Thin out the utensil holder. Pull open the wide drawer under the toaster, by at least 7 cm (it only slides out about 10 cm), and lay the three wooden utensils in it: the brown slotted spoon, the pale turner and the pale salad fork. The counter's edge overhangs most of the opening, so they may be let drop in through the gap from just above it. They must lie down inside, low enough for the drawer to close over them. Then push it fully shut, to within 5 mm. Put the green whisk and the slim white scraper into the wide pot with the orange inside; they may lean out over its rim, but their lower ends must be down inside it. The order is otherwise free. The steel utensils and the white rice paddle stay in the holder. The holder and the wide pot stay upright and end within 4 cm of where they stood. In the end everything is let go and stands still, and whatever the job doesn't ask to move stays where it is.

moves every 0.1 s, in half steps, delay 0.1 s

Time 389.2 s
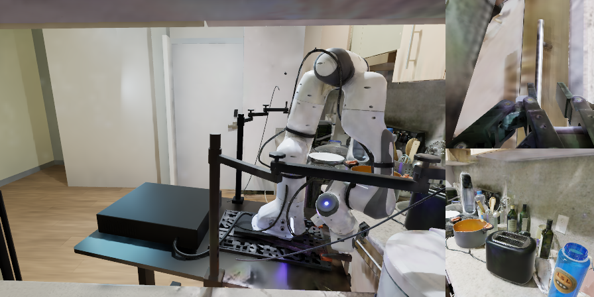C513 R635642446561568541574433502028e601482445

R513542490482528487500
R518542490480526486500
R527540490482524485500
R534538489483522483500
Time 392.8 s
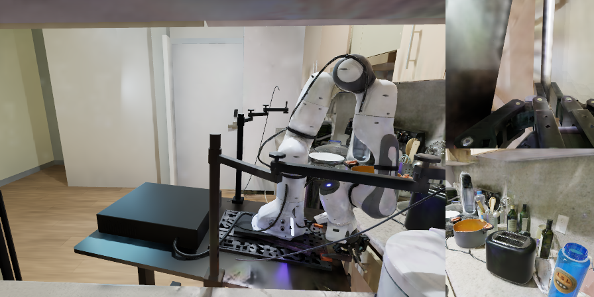C513 R631655441542590511590458497011e610485450

R419504516504498535490
R425504516503498534490
R428504516503500531490
R434504516503498528490e500500500
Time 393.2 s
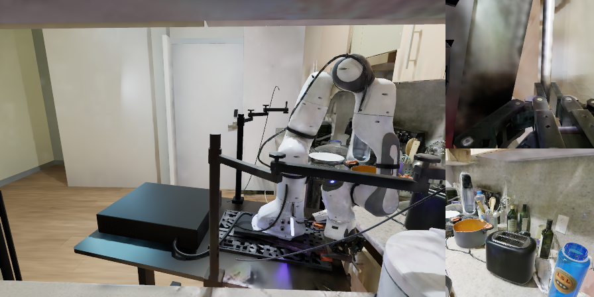C513 R626655441534593512594466497011e610485451

R435504514503498525490e500502497
R436504516503498523490
R439504516504498521490
R439504516503498520490
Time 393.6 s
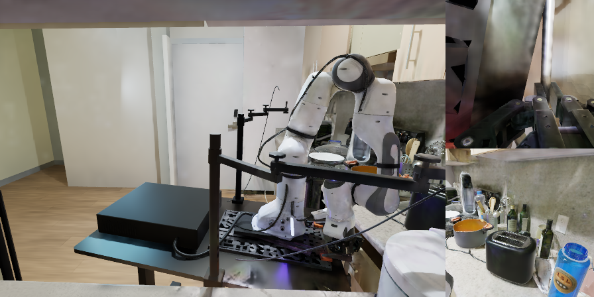C513 R623655441529595512596471497011e610484451

R439504516503498520490
R442504516504500518490
R444504514504500518490
R446504514503500517490
